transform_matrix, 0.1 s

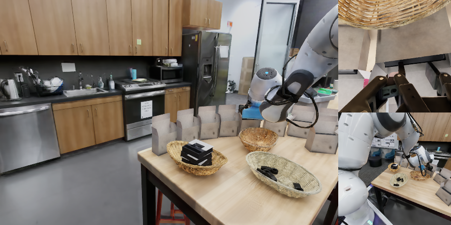R 696 -316 100, 47 -47 -75, 71 71 0, 36. Camera 77 516 423, 84 -45 -31, -47 -88 1
matrix: -0.528 0.707 0.471 0.696 0.527 0.708 -0.471 -0.316 -0.666 0.000 -0.746 0.100; gripper: 0.036

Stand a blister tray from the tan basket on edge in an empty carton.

matrix: -0.530 0.705 0.471 0.693 0.523 0.709 -0.473 -0.314 -0.668 -0.004 -0.745 0.109
